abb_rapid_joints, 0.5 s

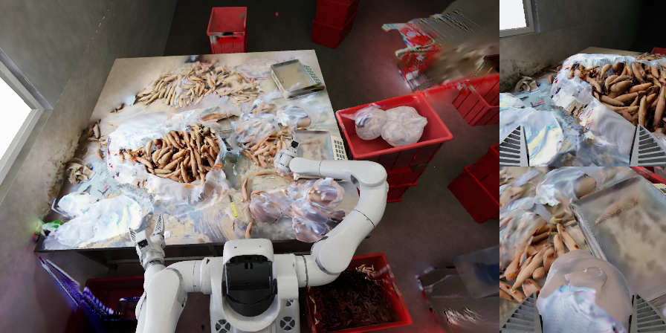R joints 61 -49 -128 -117 151 19 -60, 643 -215 226, 59 -14 -80, -44 -88 -17, 102. L joints 151 3 -34 -174 -44 4 25, 273 439 325, 84 40 -37, 44 -90 0, 119. Camera -169 -12 1364, 56 0 -83, -4 -100 -3
T_ROB_R: MoveAbsJ [60.6,-49.3,-128.0,-116.9,151.4,19.3,-59.7], vmax, fine, tool0;
T_ROB_R: g_MoveTo 102.5;
T_ROB_L: MoveAbsJ [150.9,3.1,-34.3,-173.8,-43.8,3.6,24.6], vmax, fine, tool0;
T_ROB_L: g_MoveTo 119.1;

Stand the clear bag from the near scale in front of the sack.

T_ROB_R: MoveAbsJ [61.0,-39.2,-128.3,-128.2,149.8,27.5,-60.0], vmax, fine, tool0;
T_ROB_R: g_MoveTo 61.9;
